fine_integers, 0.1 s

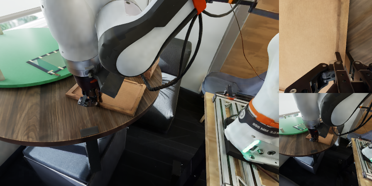R 520 169 18, 2 -25 -97, -9 97 -25, 13. Camera 295 485 391, 21 -74 -65, -93 -36 12
52030,16889,1771,-1385,31023,-3888,1322

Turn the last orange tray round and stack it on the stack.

51799,16906,4479,-1405,31031,-3886,20
